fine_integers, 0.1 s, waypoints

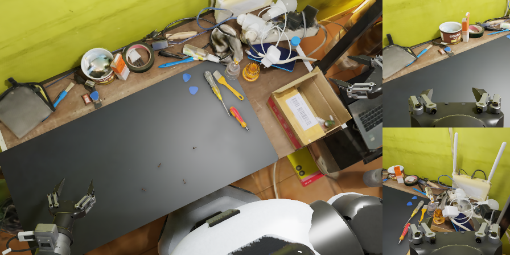R 295 -447 283, 76 30 -58, 38 -93 1, 78. L 355 299 123, 70 -35 -63, -47 -88 -3, 78. Camera 156 42 1123, 19 -9 -98, -44 -90 0
29458,-44675,28294,-26023,-5213,-13465,7845,35485,29916,12266,25931,-6654,12561,7836

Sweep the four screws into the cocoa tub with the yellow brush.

29423,-44755,28348,-26038,-5131,-13462,7746,36823,29287,12203,25690,-7255,12538,7774
